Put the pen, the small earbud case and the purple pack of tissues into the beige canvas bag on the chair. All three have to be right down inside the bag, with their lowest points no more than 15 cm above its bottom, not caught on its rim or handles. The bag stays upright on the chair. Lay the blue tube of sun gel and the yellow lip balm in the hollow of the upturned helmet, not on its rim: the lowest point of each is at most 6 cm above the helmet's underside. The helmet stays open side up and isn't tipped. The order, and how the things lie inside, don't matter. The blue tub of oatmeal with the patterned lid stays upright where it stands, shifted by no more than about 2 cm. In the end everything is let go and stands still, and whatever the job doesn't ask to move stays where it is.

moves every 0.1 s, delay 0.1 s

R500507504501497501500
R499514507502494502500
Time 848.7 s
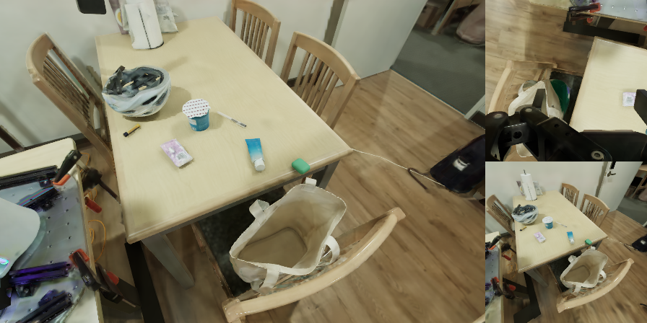C551 R458526317488596475438512577088e356463290

R498532517506486503500
R498547526509479505500
R496562533512473506500
R495570536513470506500
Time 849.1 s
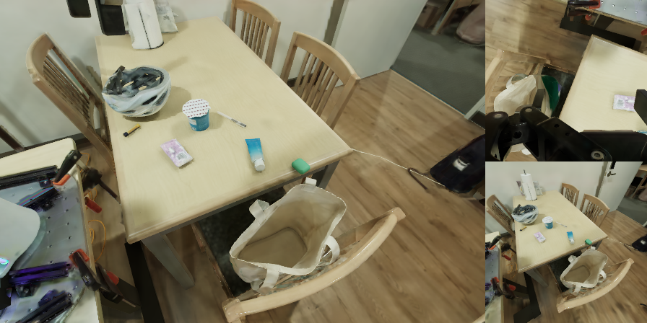C551 R458534322488597478427507568088e357463289

R494574537514468506500
R494575538515467506500
R493574538515467505500
R494573538515467504500
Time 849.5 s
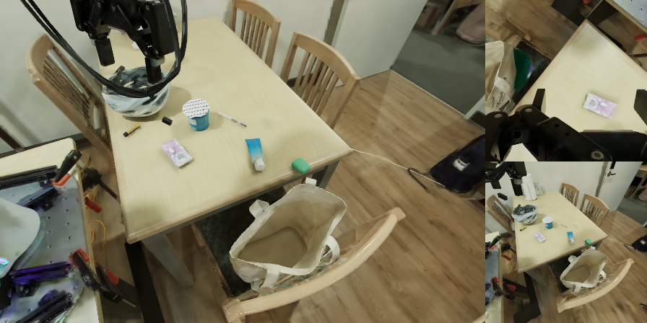C551 R457556333488598486409495542088e361462289

R494573539515466504500
R495572539515466503500
R495572539515466502500
R496573538515467501500
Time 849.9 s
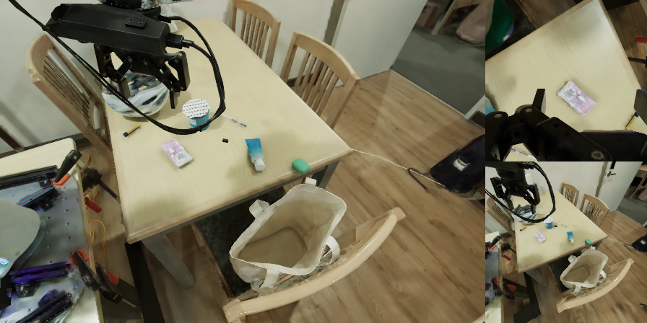C551 R455581346488599497401488503088e371462294

R497573538515467500500
R498573538514467500500
R499572537514467499500
R500572536513467498500
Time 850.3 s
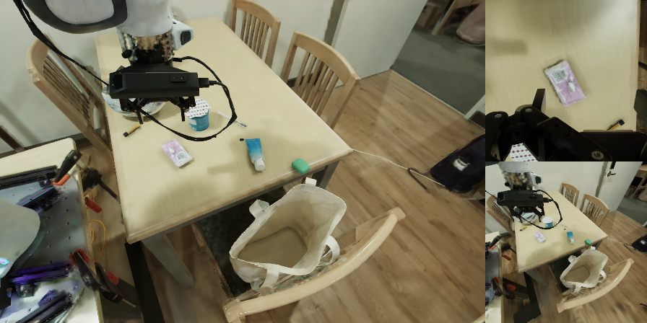C551 R454599356487599506404489473088e381462303

R502564530511471496500
R503557526509475496500
R505541522507481496500
R507529519506486497500
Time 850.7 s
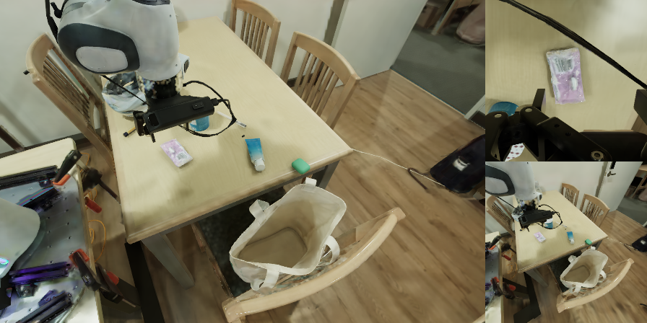C551 R452620365486598514417496444088e394467318

R508515513504491498500
R508506508503495498500
R507500505503498498500
R506498503503499498500
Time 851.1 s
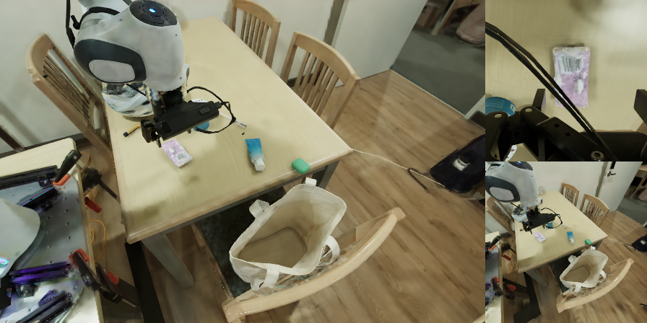C551 R452624367486598514421497438088e397470323

R505498503
R504498502
R503498502
R502499501
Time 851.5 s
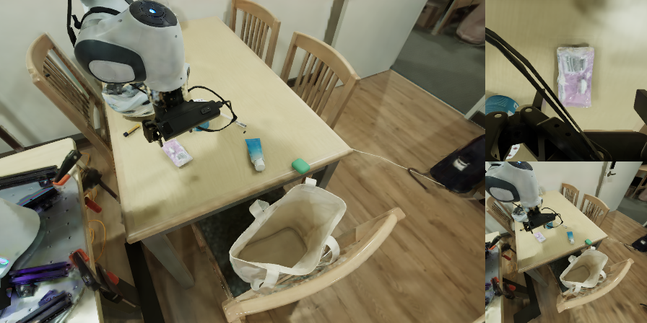C551 R453624368487598516422500438088e398470323

hold
hold
hold
hold
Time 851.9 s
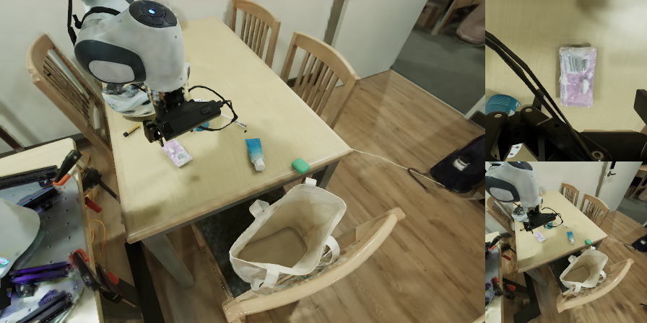C551 R454624368487598516422500438088e398470323

R499506502
R498513504500499500500
R496529507499498500500
R495545509499497501500
R495554510498497501500
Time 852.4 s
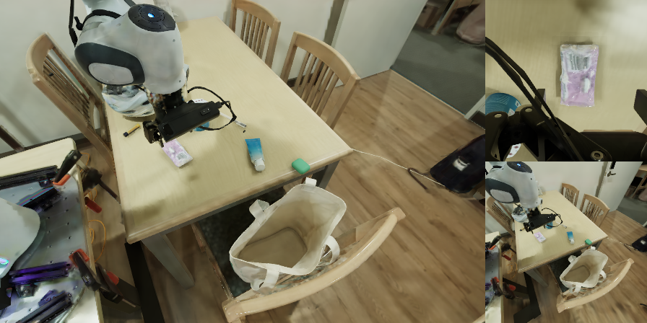C551 R452626369487598517422501437088e400472325

R497558510498497501500
R499553509
R500545508
R501533506
